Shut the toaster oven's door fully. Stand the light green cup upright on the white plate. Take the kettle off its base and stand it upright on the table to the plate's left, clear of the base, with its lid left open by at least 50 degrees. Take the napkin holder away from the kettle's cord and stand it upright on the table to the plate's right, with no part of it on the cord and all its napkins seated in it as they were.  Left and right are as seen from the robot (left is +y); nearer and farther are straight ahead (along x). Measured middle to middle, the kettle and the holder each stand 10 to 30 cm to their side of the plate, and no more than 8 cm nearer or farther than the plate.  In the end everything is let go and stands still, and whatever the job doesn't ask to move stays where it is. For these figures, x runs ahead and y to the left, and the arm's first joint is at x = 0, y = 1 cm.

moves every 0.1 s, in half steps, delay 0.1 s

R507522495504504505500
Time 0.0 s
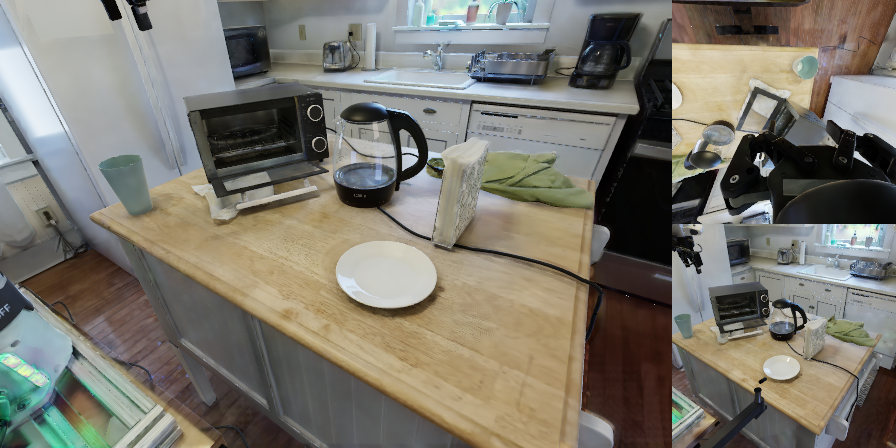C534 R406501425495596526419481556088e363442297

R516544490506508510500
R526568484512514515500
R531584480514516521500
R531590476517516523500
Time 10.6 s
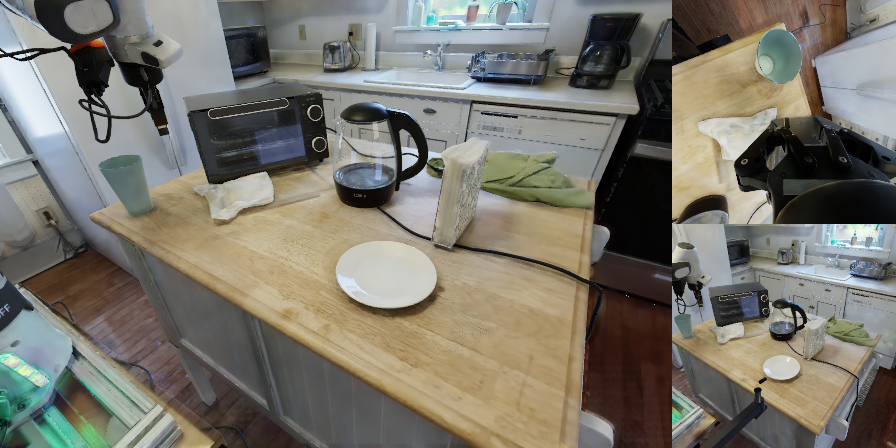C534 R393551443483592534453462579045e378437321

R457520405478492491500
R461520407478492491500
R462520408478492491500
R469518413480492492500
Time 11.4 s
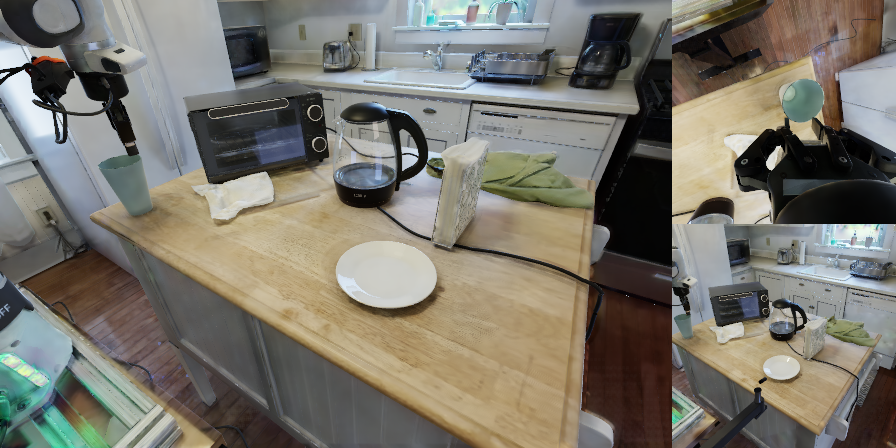C534 R381558429489598517443479580045e374437315

R496504444488498496500
R497504446491498495500
R496504448491498495500
R497504446491498495500
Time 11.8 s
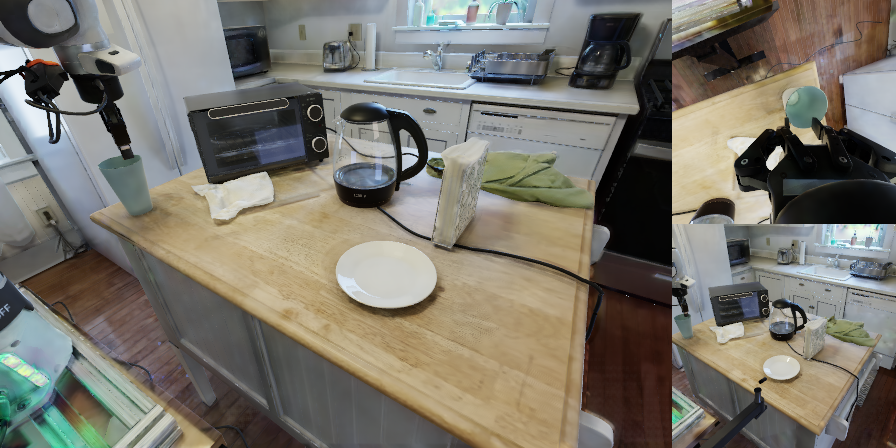C534 R379559426490599514442483579045e374437314

R497502446489500494500
R500500453491500495500
R504498457493500496500
R507496461
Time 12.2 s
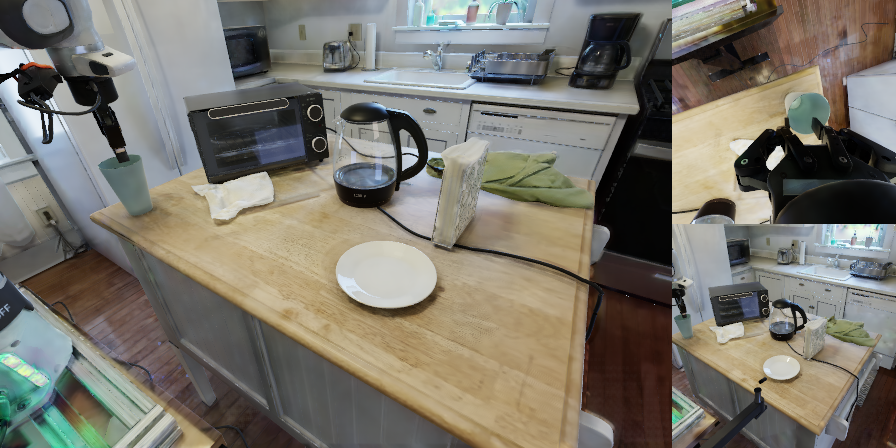C534 R377560424492599512440486579045e373437314

R510496460
R511496463
R511496463
R508494468
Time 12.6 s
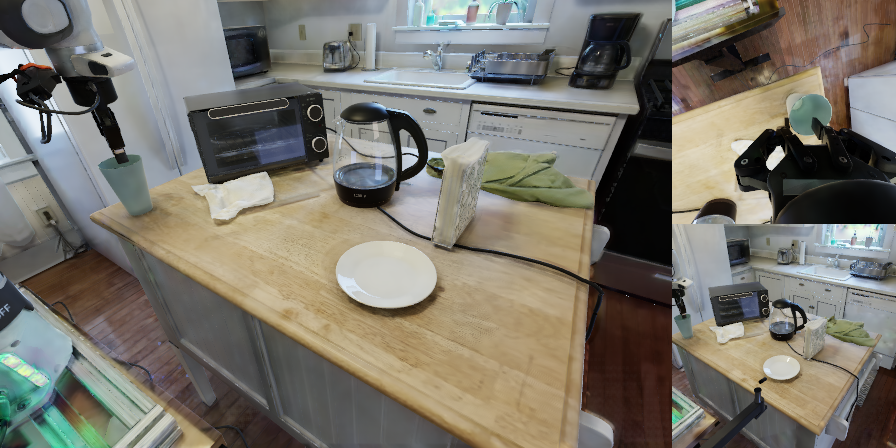C534 R377560423492599511440487579045e373437314

R505494478
R502494488
R500498496
hold
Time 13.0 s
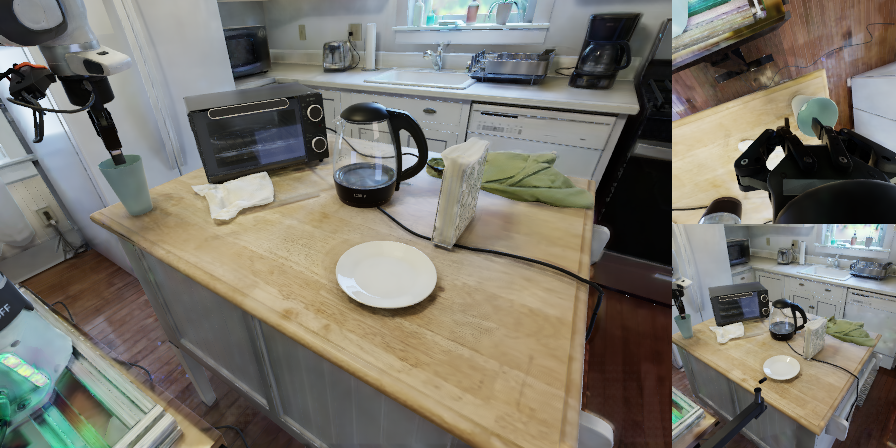C534 R378559419493599509440488580045e372438309

R500502504
R499502506
R499502506
R499502506
R499502506
R499502506
R499502506
R499502506
R499502506
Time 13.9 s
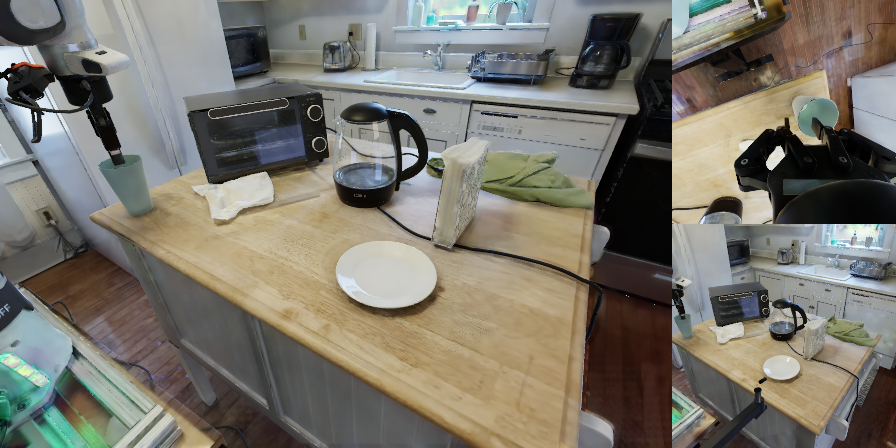C534 R378559419493599509440488580045e372438309

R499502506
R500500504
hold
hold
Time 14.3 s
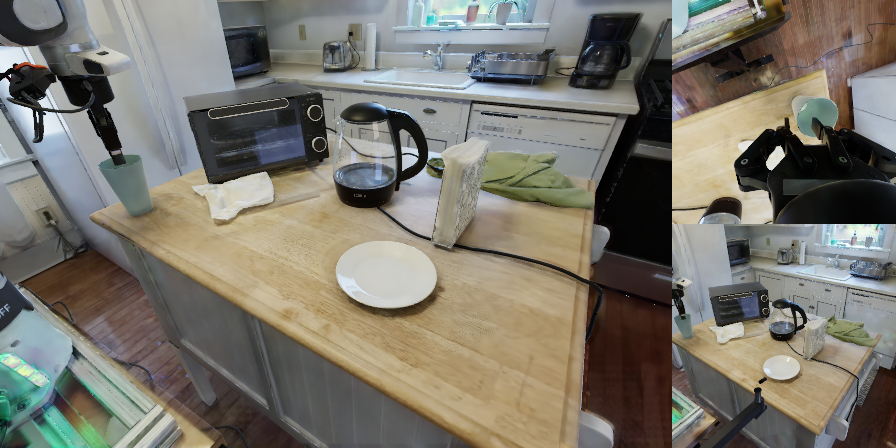C534 R378560419493599509440488580045e372438310

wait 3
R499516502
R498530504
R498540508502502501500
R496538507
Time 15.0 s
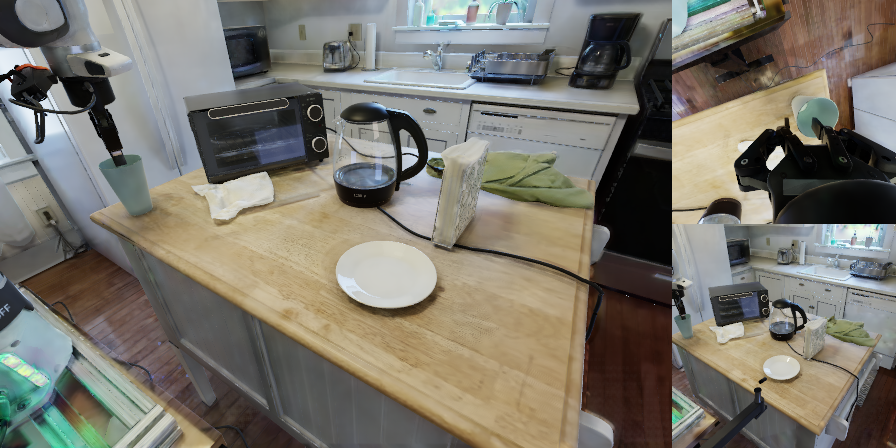C534 R378561420493599509441489580045e372437311

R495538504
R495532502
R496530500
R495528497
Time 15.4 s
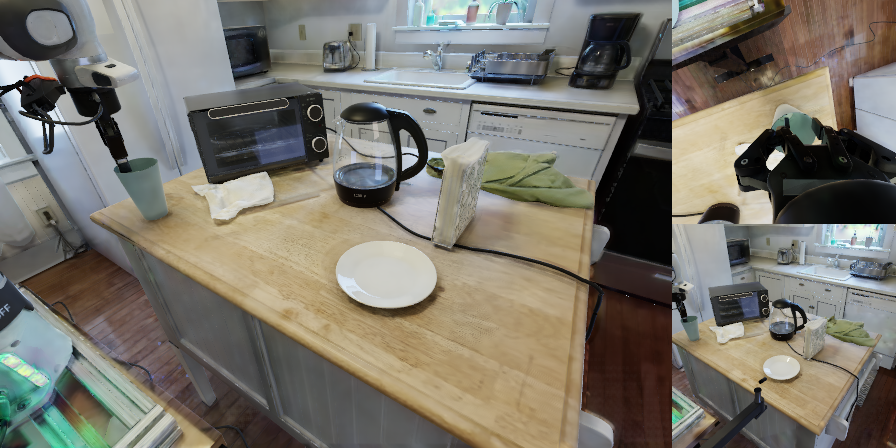C534 R378565421493599509441489580045e373437316

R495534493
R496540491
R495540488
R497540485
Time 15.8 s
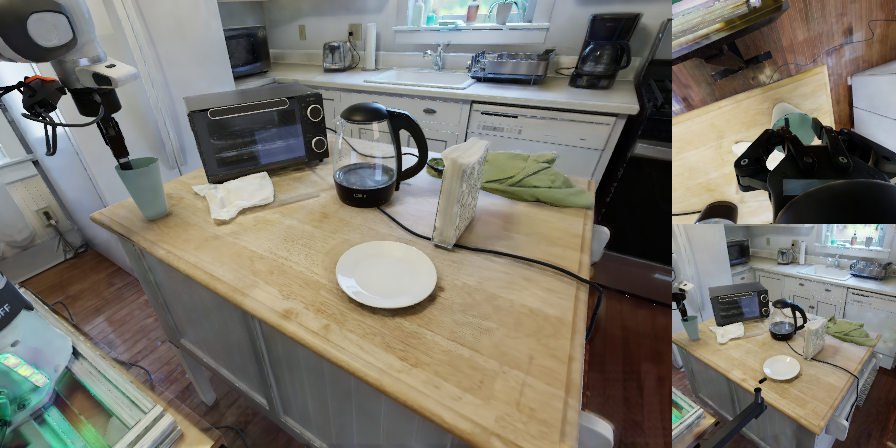C534 R378565423494599511440488579045e373437316

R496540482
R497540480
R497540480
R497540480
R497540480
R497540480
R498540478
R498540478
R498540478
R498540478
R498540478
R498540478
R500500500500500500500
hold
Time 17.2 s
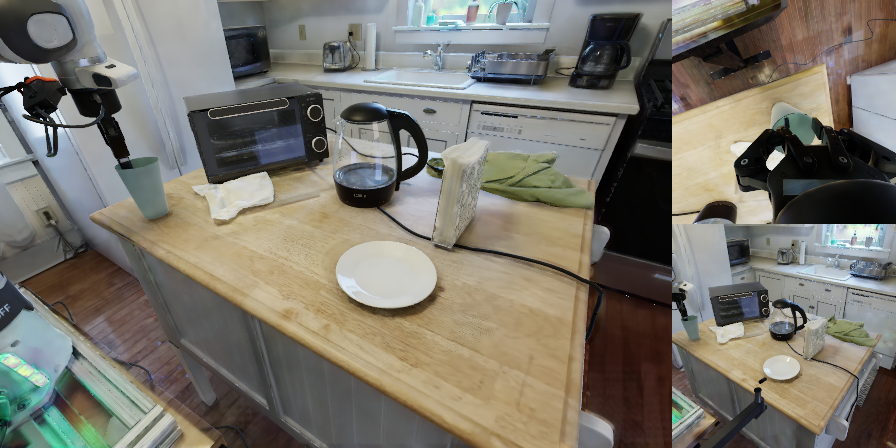C534 R378565423494599511440487579045e373437317

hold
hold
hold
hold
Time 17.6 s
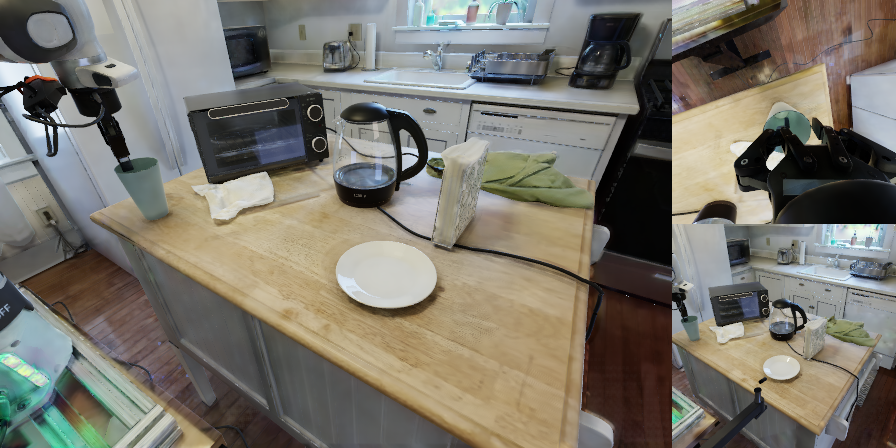C534 R378565423494599511440487579045e373437317

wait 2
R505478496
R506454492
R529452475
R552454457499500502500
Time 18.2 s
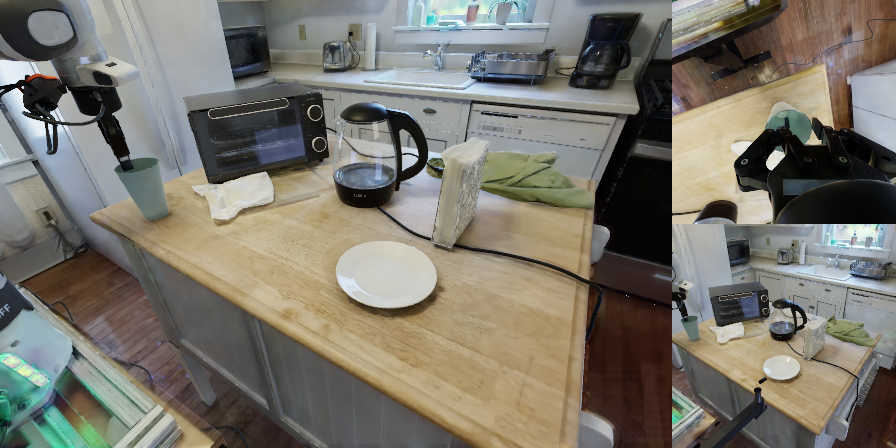C534 R378565423493599511441487579045e373437317

R569466441
R557476447
R541504452
R526524459
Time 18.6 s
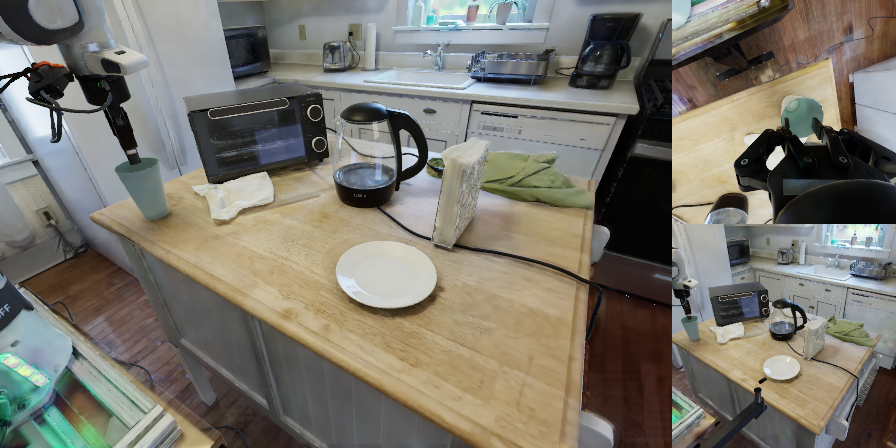C534 R387560419493599510443488581045e372438310

R519536465
R518536474502496501500
R515524485
R511524492
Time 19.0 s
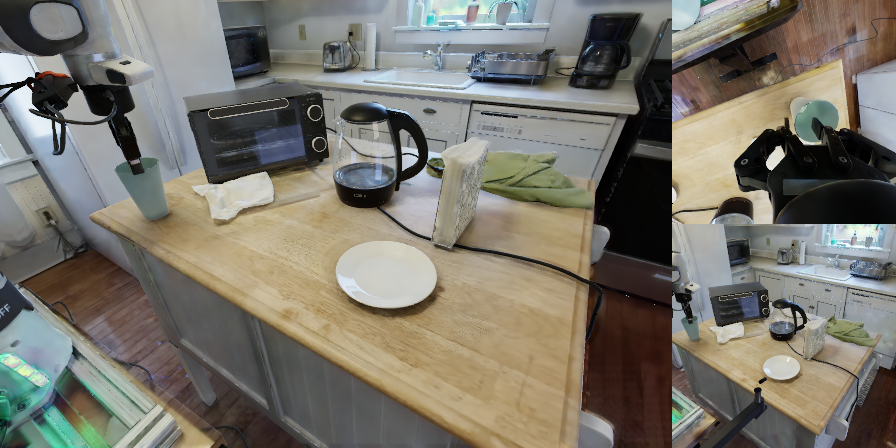C534 R389564414493599508443489581045e372438309

R507522499504496500500
R506524501504494500500
R506526501504494500500
R504526500504496500500
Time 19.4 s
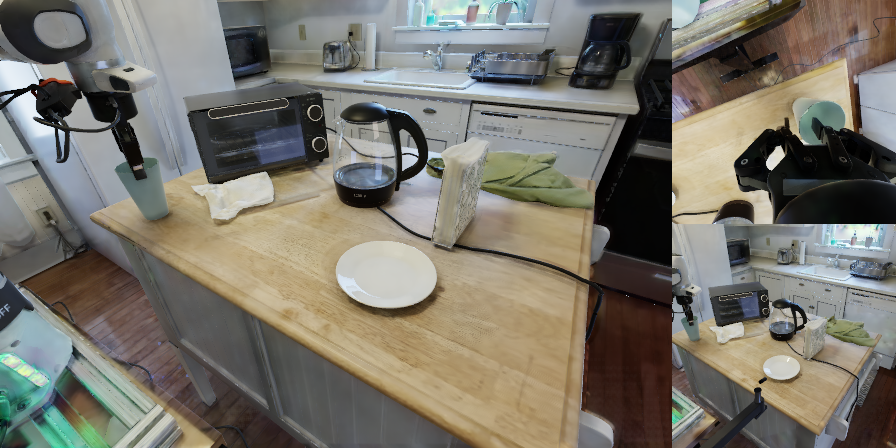C534 R390566413493599508443489581045e372437311

R504526500
R503522499
R502516501
R502510501504496500500
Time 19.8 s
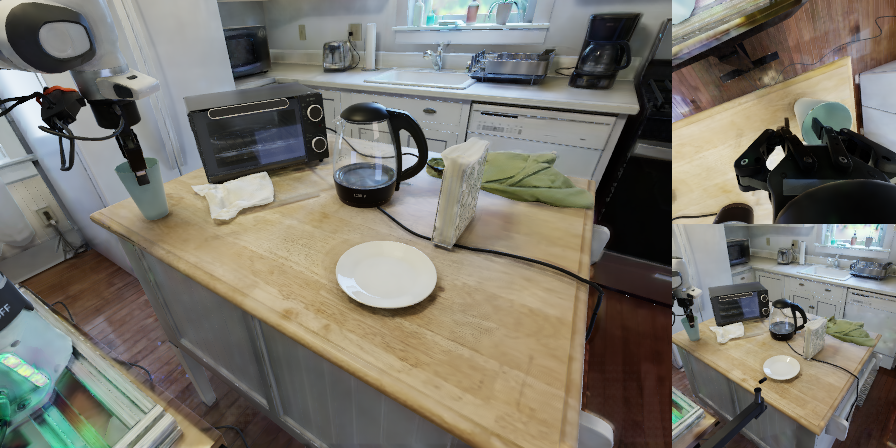C534 R390569413493599508442490581045e373437313

R502506501504496500500
R500504500504496500500
R500502500504496500500
hold
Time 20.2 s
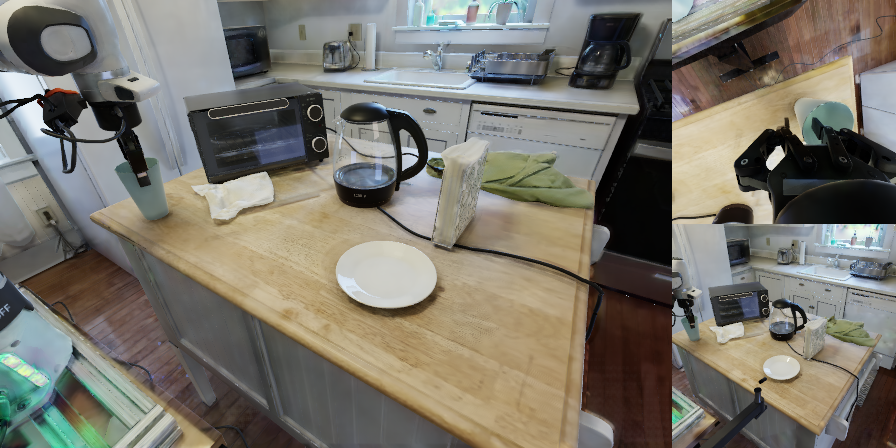C534 R391570413493599508442490581045e373437314

hold
hold
R496498500
R496498500
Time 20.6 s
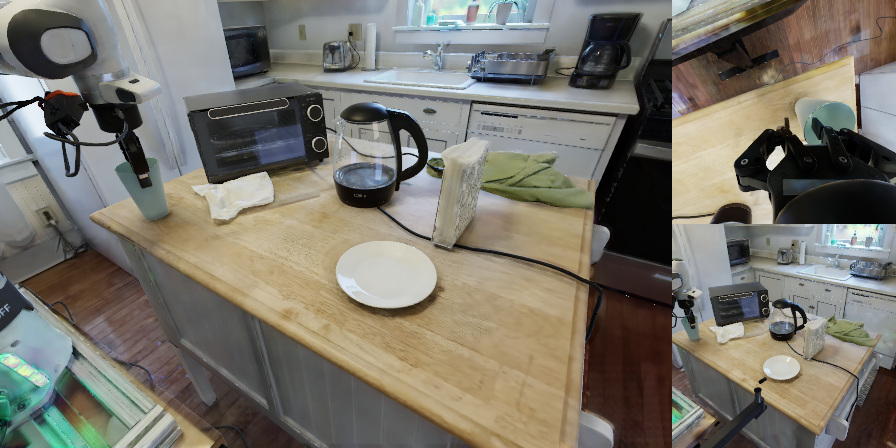C534 R391571413493599509441489580045e374437314

R497498501502500501460
R497498501502500501460
R498498499502500501460
R498498499502500501467
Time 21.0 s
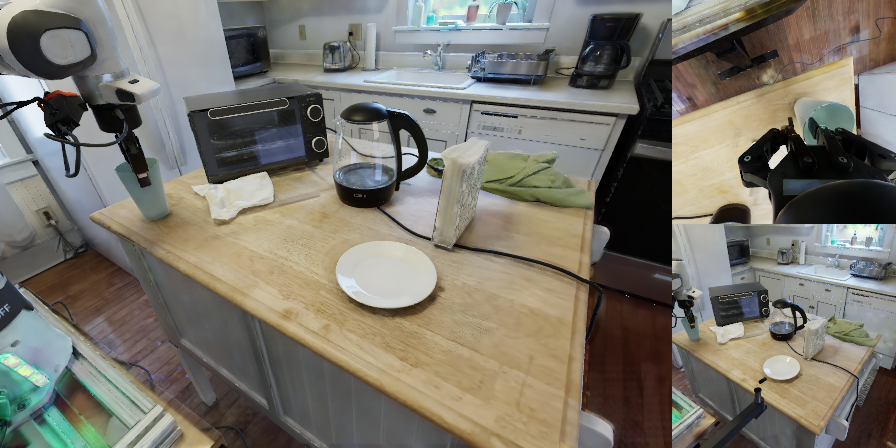C534 R391571413493599509441488580033e374437314

R500498500500500500477
R500496500500500500486
R500496500500500500495
hold
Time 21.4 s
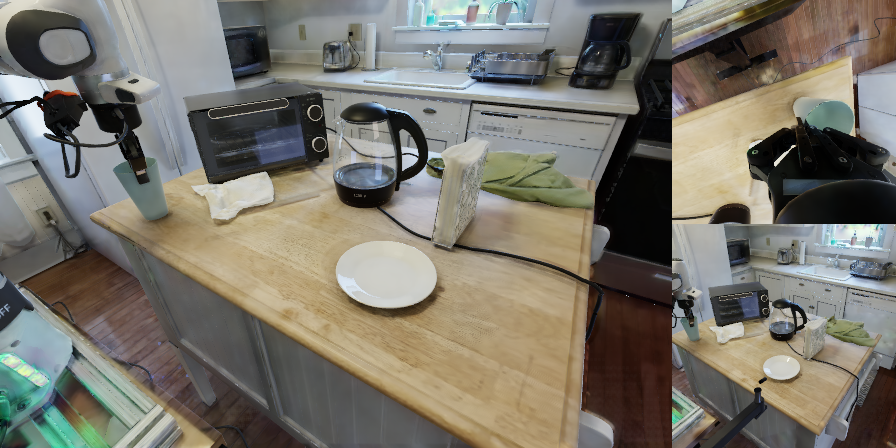C534 R390570414493599510441488580004e374437314

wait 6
R502474496
R503450495
R537430481
R571418467
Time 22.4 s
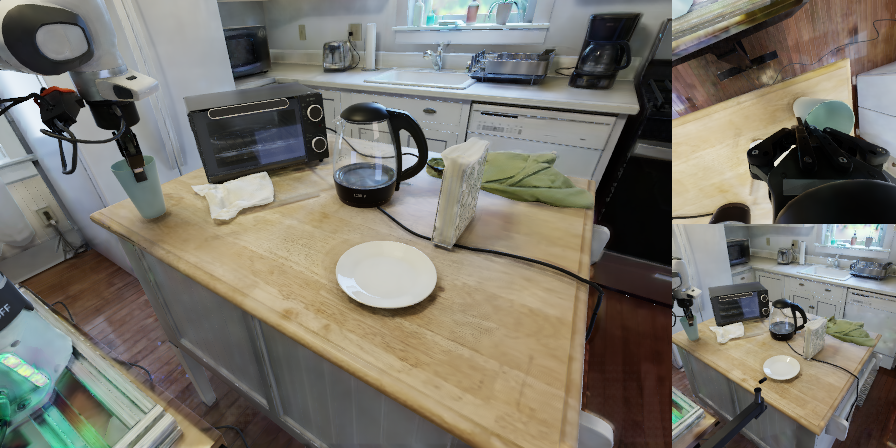C534 R390568413492599510441488580004e373437311

R598438459
R608462453
R604484453
R578500464
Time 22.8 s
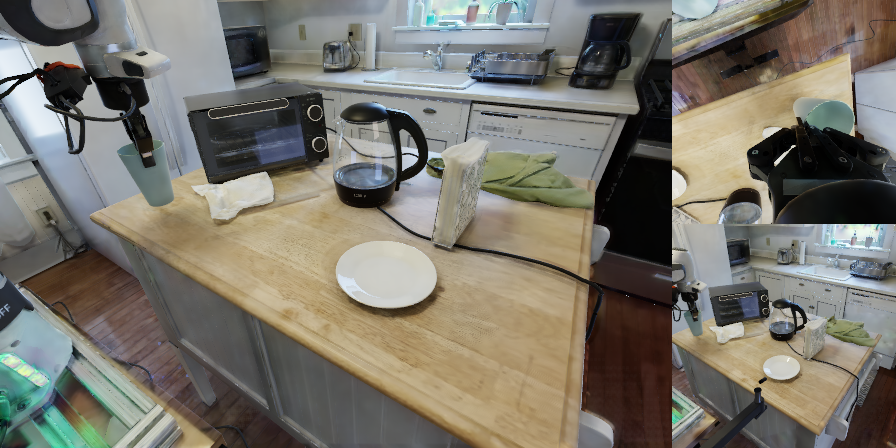C534 R402559408491599511441485580004e371439302

R576506463496498495496
R580508460496498495496
R591508455495500497496
R578506464495500497496
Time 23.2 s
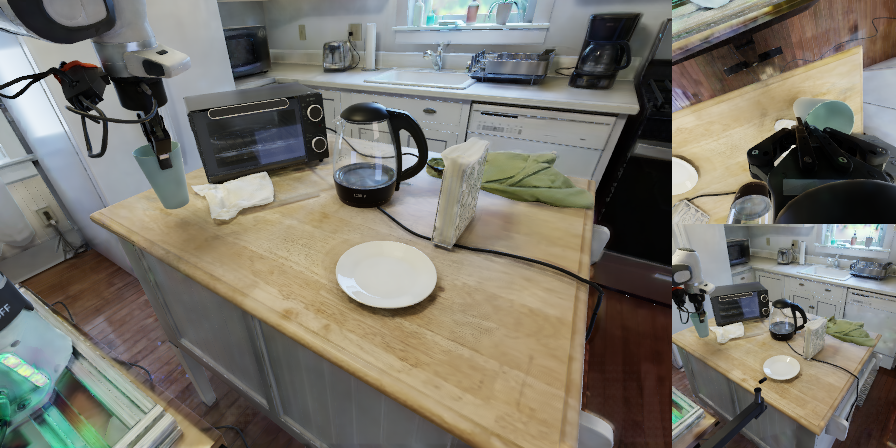C534 R412559403491599512441485580004e371440300

R580506463495500497496
R587506464494498495496
R597506461493498496496
R585506468493498496496
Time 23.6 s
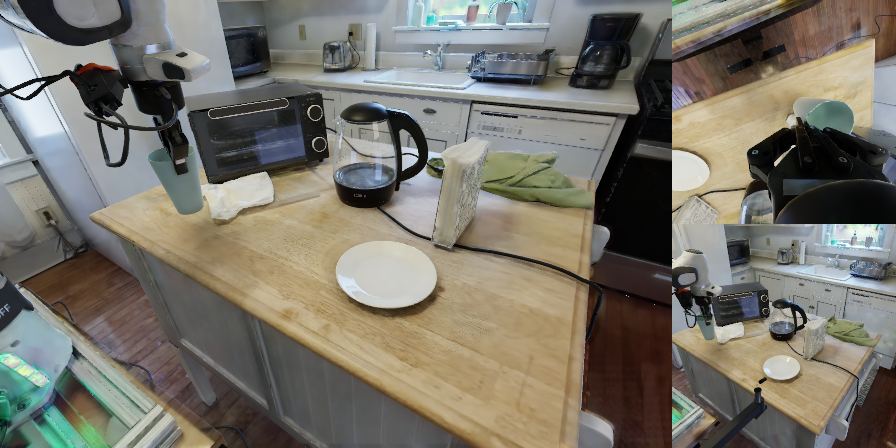C534 R422559397491599513442485580004e371440300

R589508468493498496496
R595508466493498496496
R605510463490500497496
R591510469490500497496
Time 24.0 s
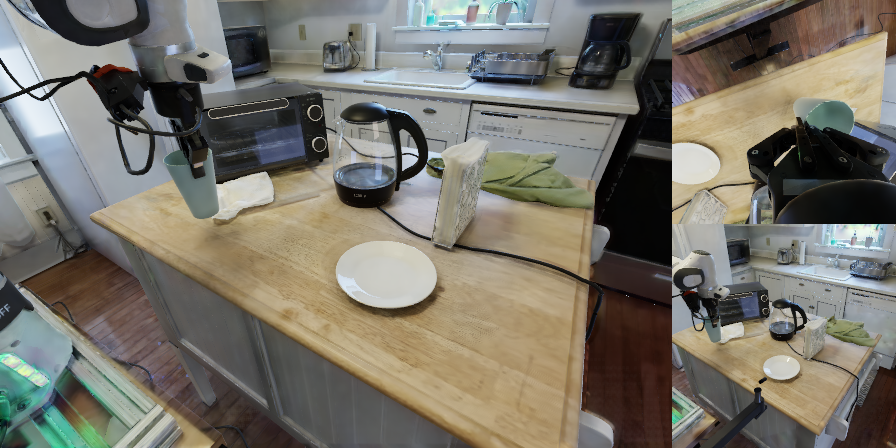C534 R432559393491599514441484579004e372439301

R595510466490500497496
R597512465490498497496
R607510459490498497496
R593510465490498497496
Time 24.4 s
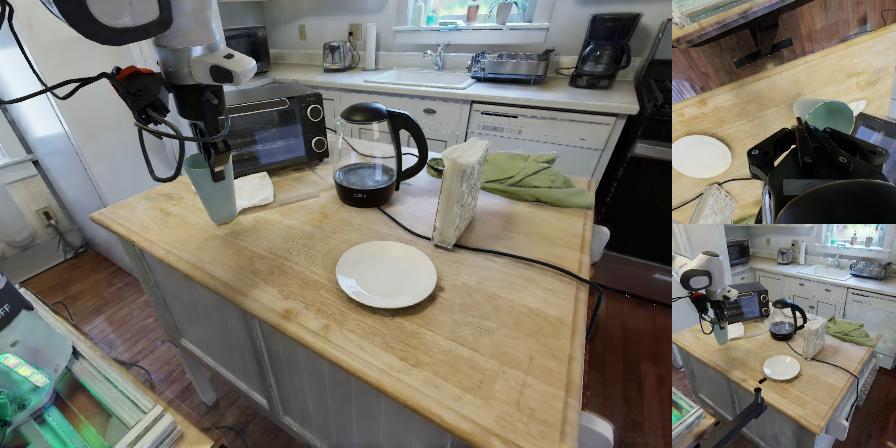C534 R443559388492599514442484580004e375439304

R595512462490498497496
R597512461490498497496
R607512455489498499496
R592512462489500499496
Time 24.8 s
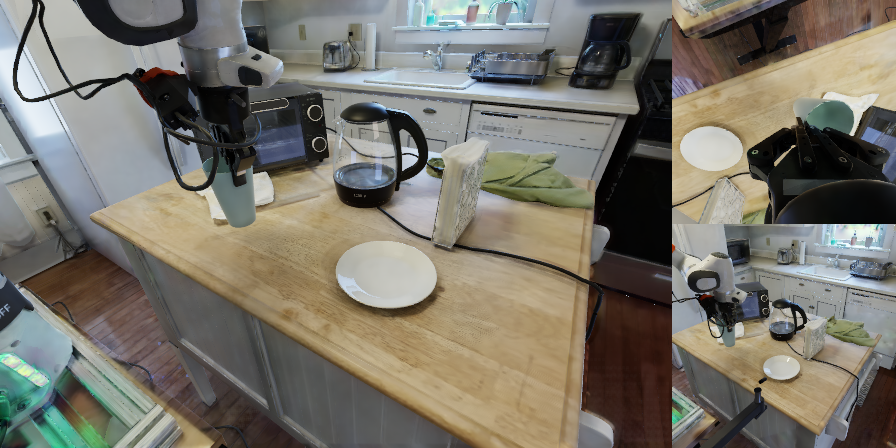C534 R452560384492599514441484579004e377438307

R595512462489500499496
R598514464489498499496
R606514458489498499496
R590514466491500500496
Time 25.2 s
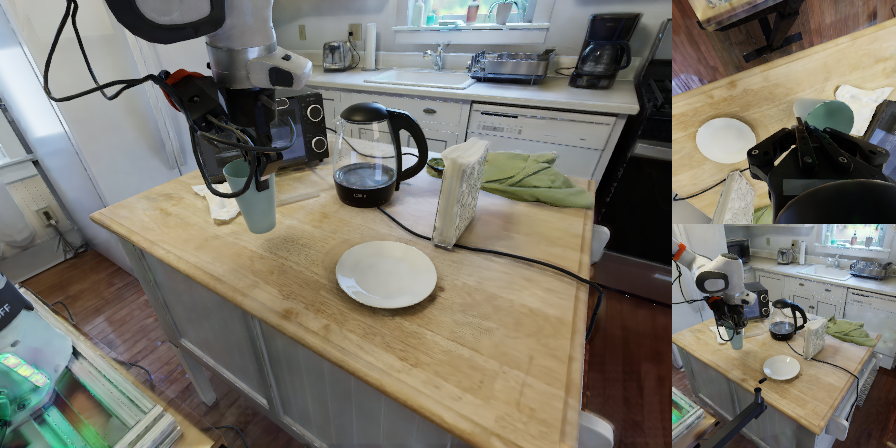C534 R465560378493599513441485579004e382437312

R592514467491500500496
R595514466493500501496
R604514462493500501496
R589514468493500501496
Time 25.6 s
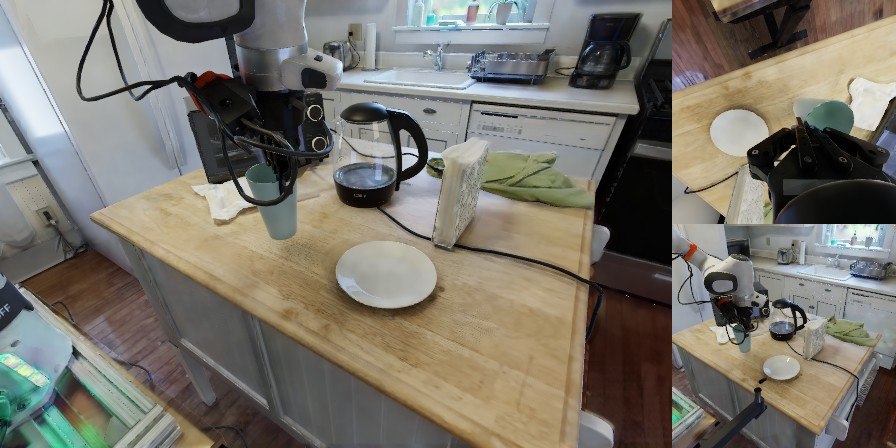C534 R476560373493599513441485579004e387437317

R593516465492500503496
R597518465492500503496
R606518461490500502496
R592518467491500500496
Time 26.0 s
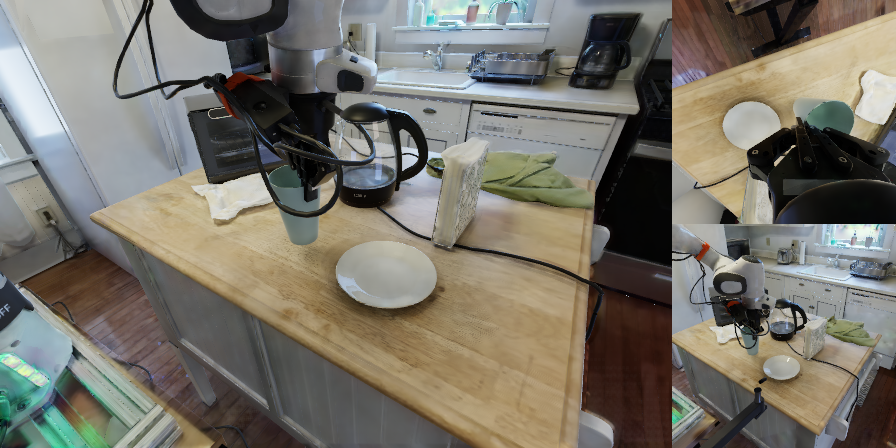C534 R485560369493599514441485579004e392438322

R593518465490500502496
R596520464490500502496
R607518459492498503496
R591520464493498501496
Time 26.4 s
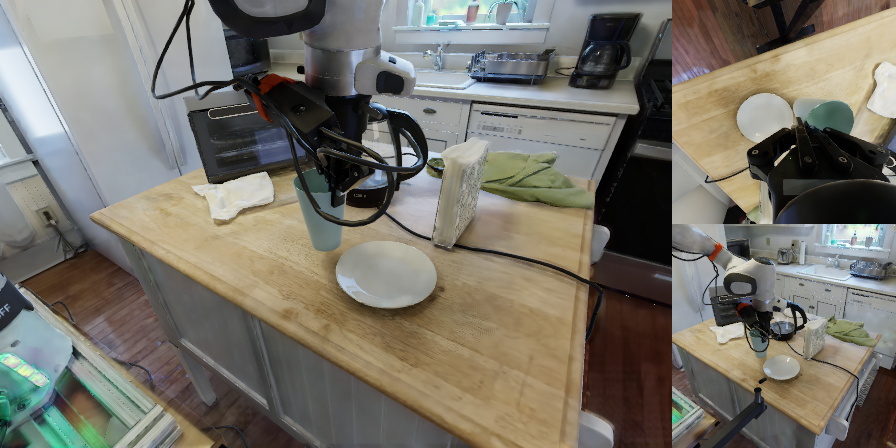C534 R497560363493599513441485580004e398440329

R593522465493498501496
R587522469490500502496
R584522469492500503496
R578522471492500503496
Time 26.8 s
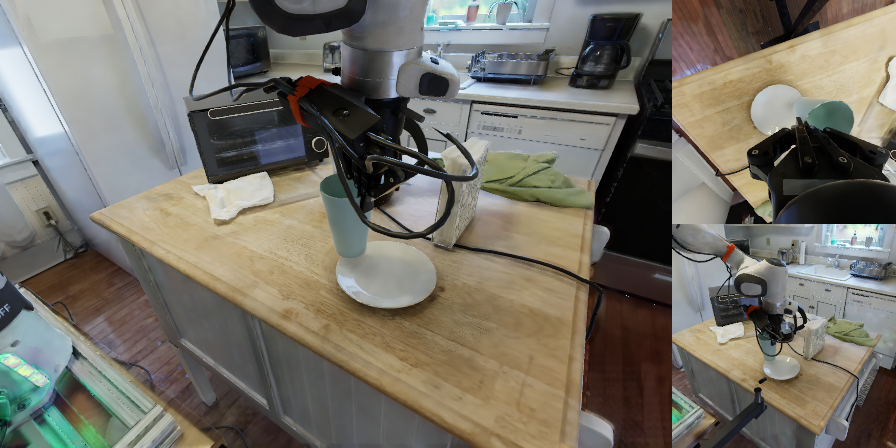C534 R507561358493599513441486580004e405443334

R569522475492498503496
R554524483492498503496
R547522488492498503496
R541522490495500502496
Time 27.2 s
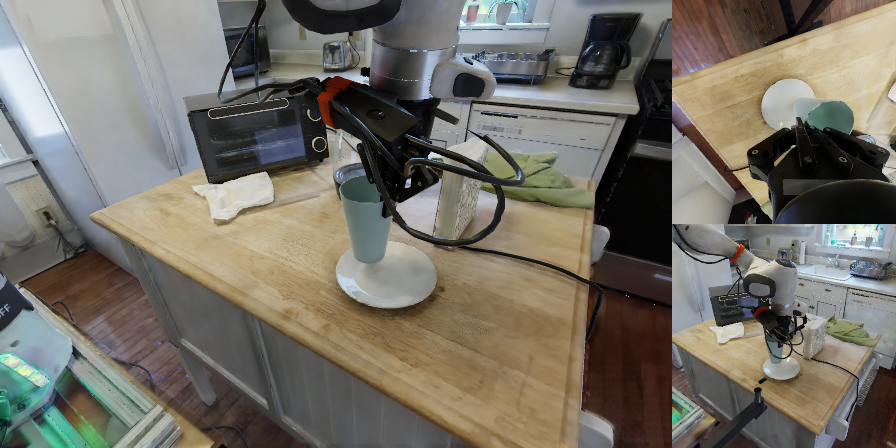C534 R514561355493599512441486580004e410445337

R539522491495500502496
R538522488
R537522490495500502496
R537522490495498502496
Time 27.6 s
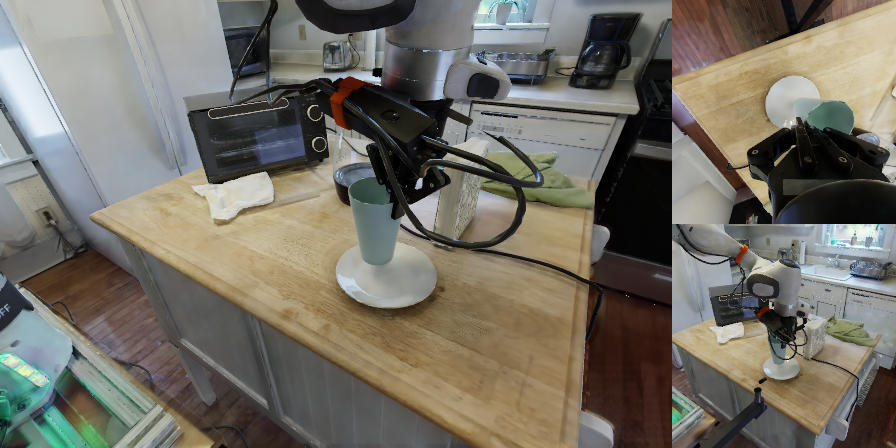C534 R518561353494599512441486580004e412447339

R534524491494498503496
R528524494494498503496
R524524497494500503496
R521524500
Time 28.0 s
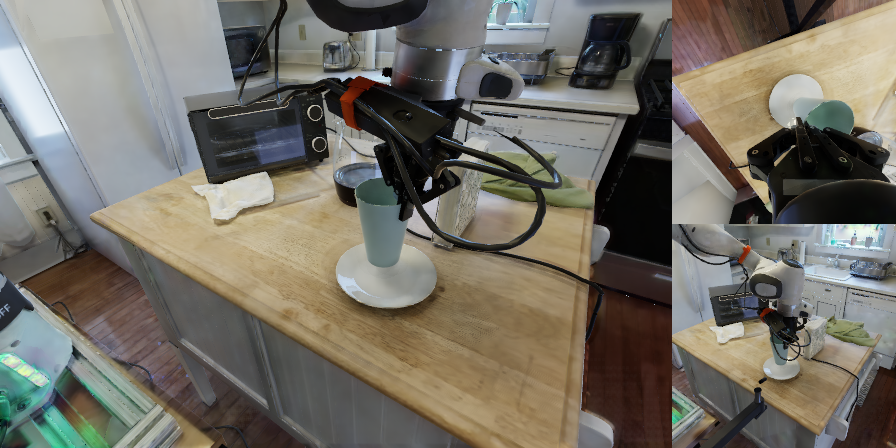C534 R520561352493599512441487580004e414448340

R518524500
R518522500
R516522499
R515520501
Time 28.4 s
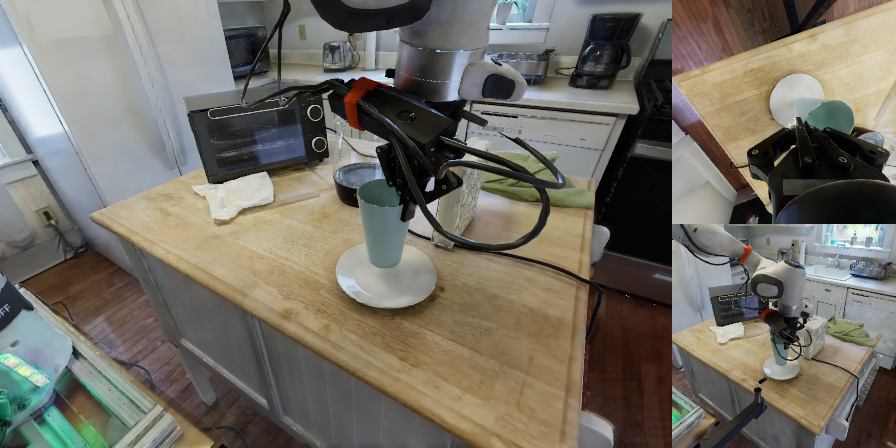C534 R520561352493599511441487580003e415449340

R511516501
R506510501
hold
R500496500
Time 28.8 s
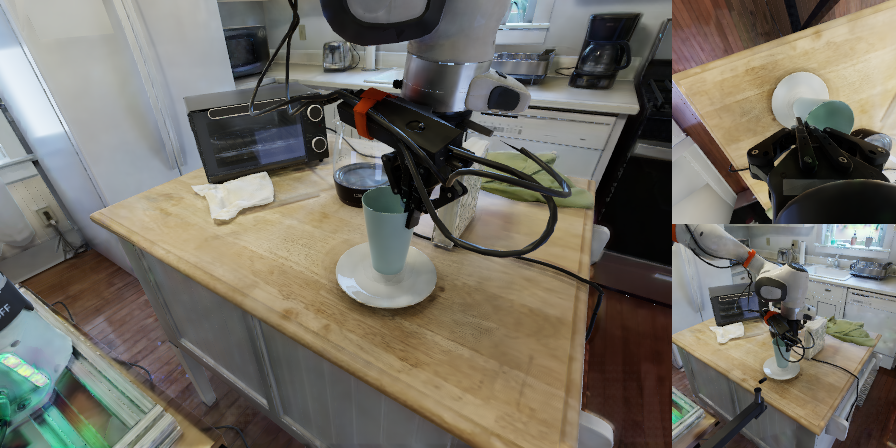C534 R523564352492599509441488580003e418451342

R497492501
R497492501
R495494502
R495496502
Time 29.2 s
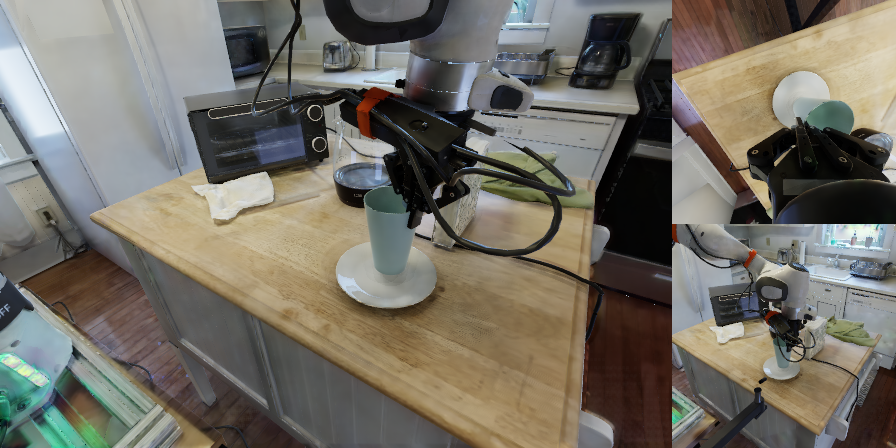C534 R523564352492599509441488580003e418451342

R493496501
R493496501
R493496501
R493496501
R493498501
R494500499
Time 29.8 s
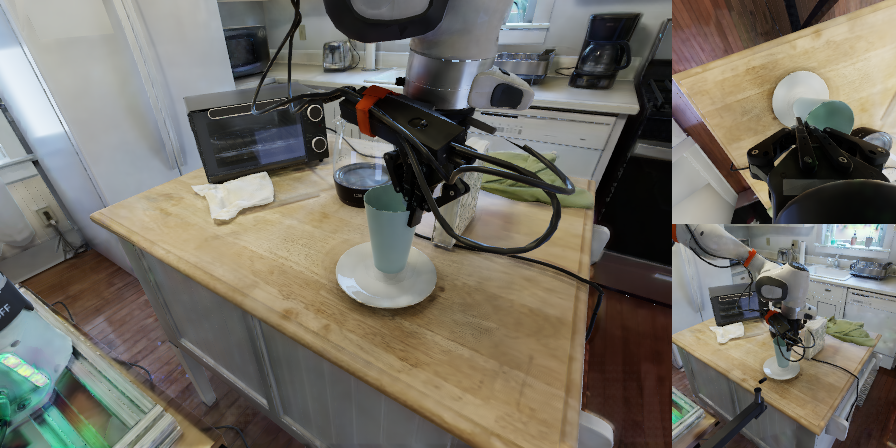C534 R523564352492599509441488580003e418451342

R494502499
R496502500
hold
hold
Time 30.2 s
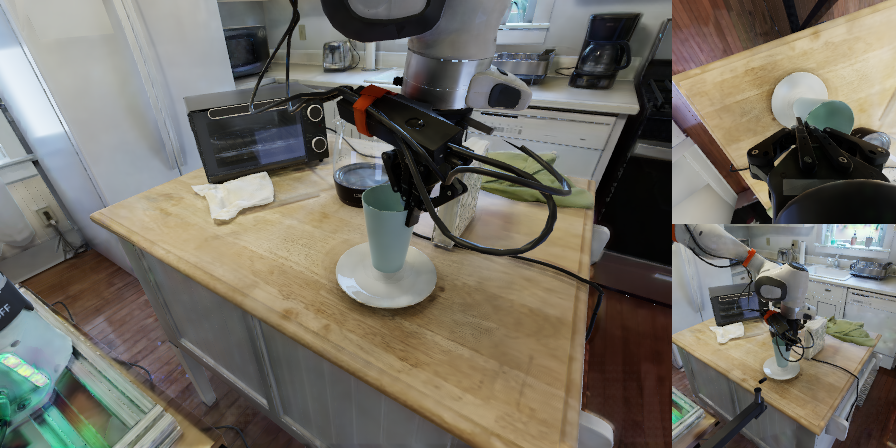C534 R522563352492599510441487580003e417451342

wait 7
R503510495
R500518491
R499524488
R501524489
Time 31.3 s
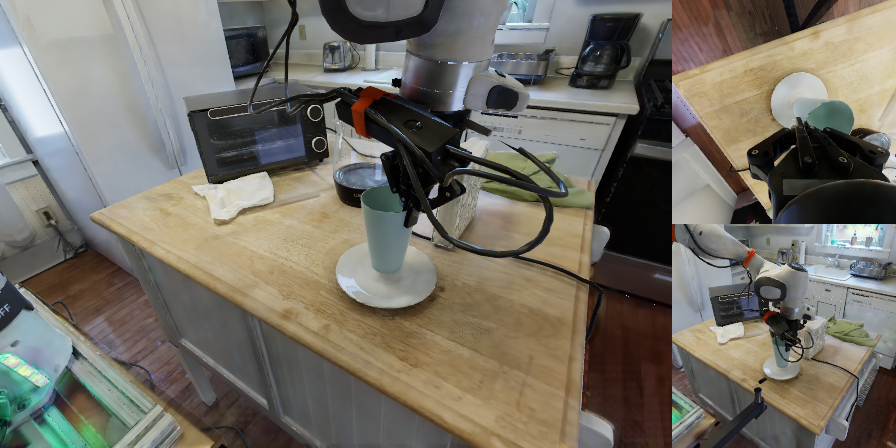C534 R522564352492599510441487580003e417450342

R502524492
R505524494
R507526495
R508526497
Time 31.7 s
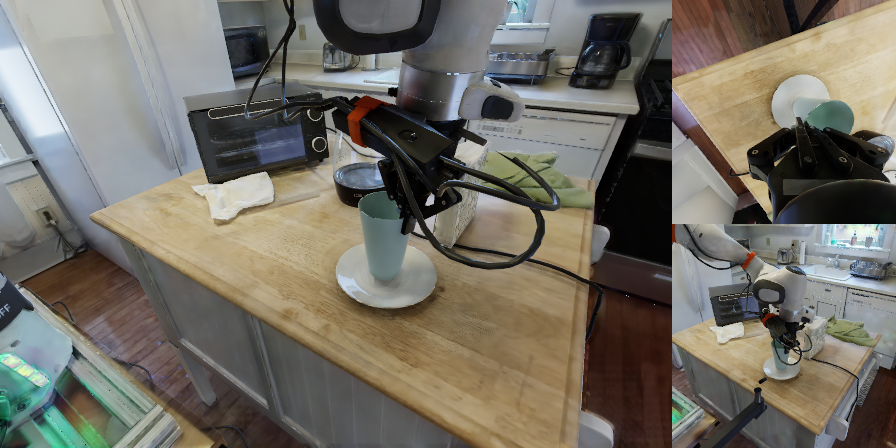C534 R521566351492599509442488580003e417450342

R511524497
R513520498
R514518496
R514518496
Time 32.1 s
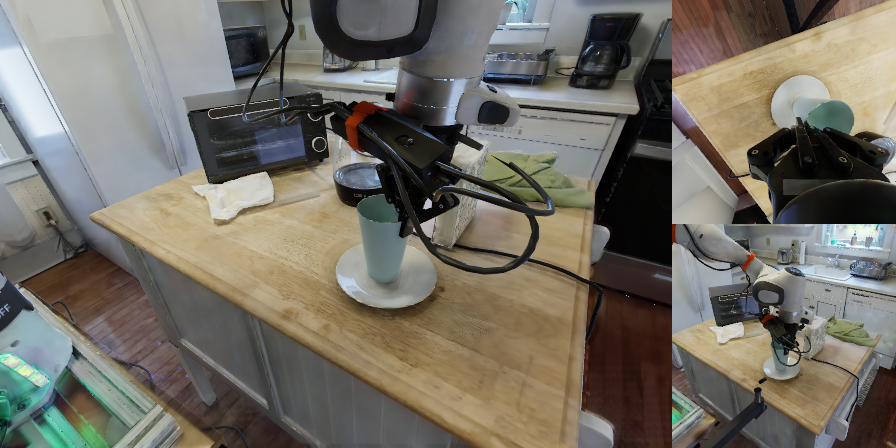C534 R520568351492599509442488580003e417451342

R514518496501498498530
R513516498503498499530
R510512498503498499529
R509506500500498500520
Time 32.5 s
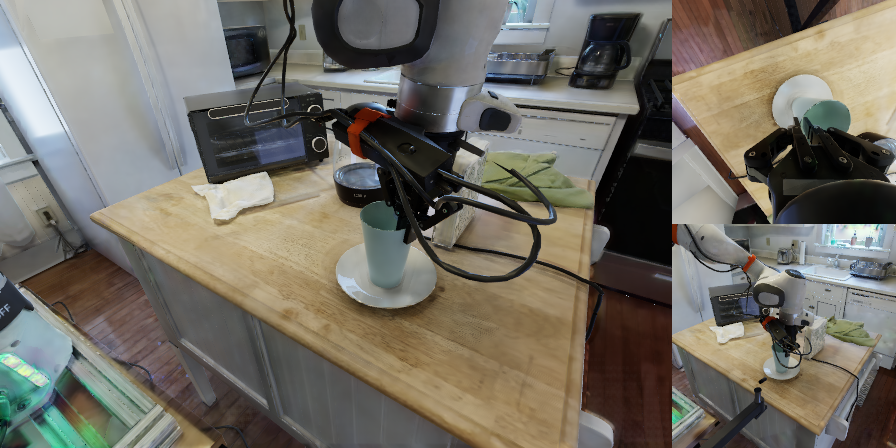C534 R521569351492599509441488580018e418451342

R506500501500498500511
R507496504
R503494504
R502496501
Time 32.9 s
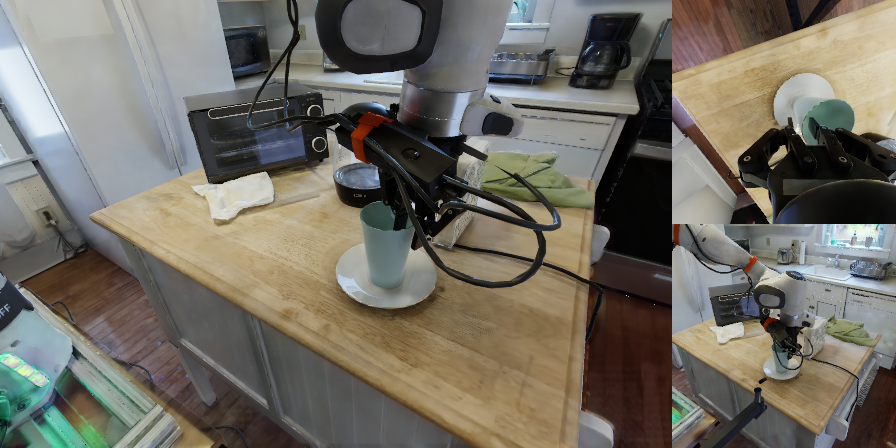C534 R522570351493599509441488580034e419452343

hold
R496500500
R496500500
R496500500
R496500500
R496500500
R496498500
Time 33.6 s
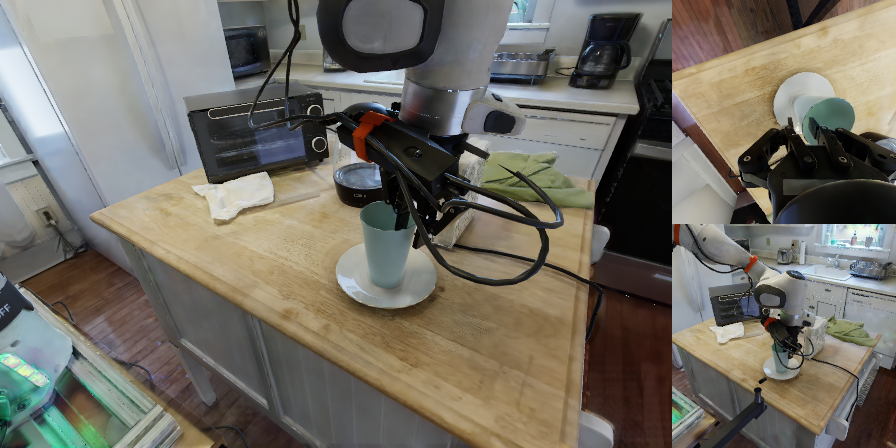C534 R522570351493599509441488580034e419452343

hold
hold
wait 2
R500474500
R498448499
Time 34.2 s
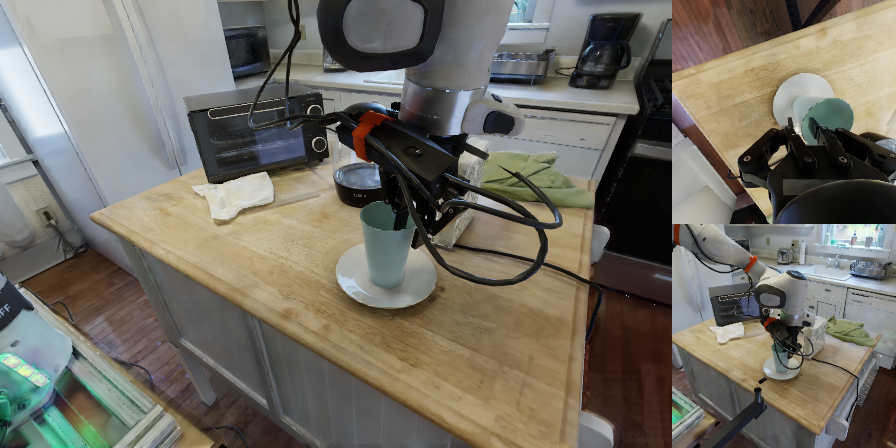C534 R522570351492599509441488580034e419452343

R503406506
R506368510
R520374526498498495540
R530396541497494492540
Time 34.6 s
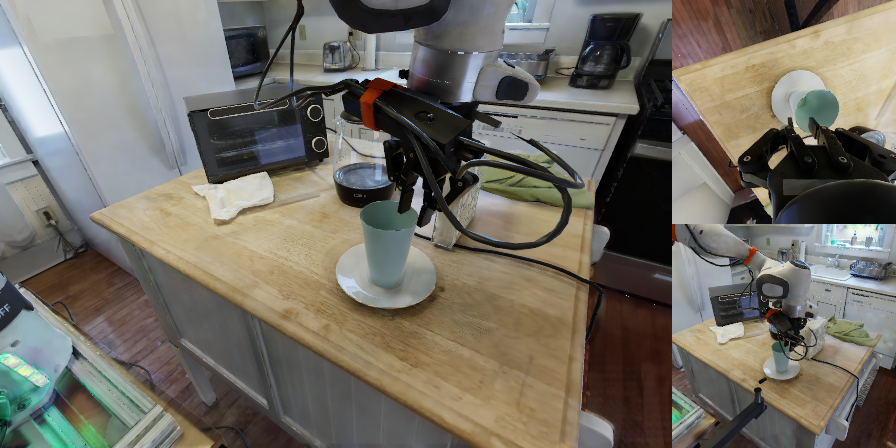C534 R524559353492599511439486578035e418451341

R539428554497490489540
R528464542493492492534
R537486546492490494526
R546500549492488494517
